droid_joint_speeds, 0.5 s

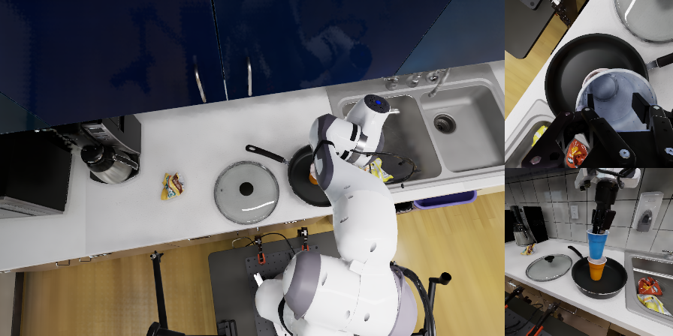R joints -20 -4 -9 -130 4 118 19, 414 -213 241, -9 14 -99, 79 61 1, 53. Camera 133 115 1221, 30 -6 -95, -18 -98 0

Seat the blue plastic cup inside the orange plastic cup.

[0.00, -0.01, 0.00, -0.01, 0.00, 0.02, 0.00, 0.39]
